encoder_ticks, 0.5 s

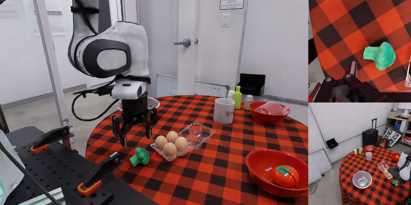R joints -1 31 2 -153 19 184 90, 367 -16 79, -1 0 -100, 95 -30 -1, 82. Camera -16 -399 416, 73 59 -36, 62 -78 -3
2039,2405,2073,304,2267,4147,3067,82

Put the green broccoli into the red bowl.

2003,2556,2097,376,2247,4235,3056,82
